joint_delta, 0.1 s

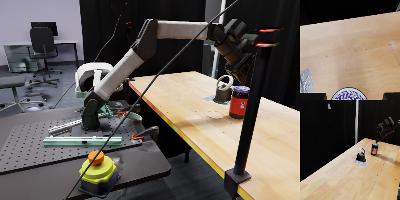R joints -7 136 134 -40 0 0, 603 -70 160, 73 -9 -68, -11 -99 0, 17. Camera 8 -718 398, 28 89 -37, 95 -30 0

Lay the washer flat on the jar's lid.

R503502491507503501485
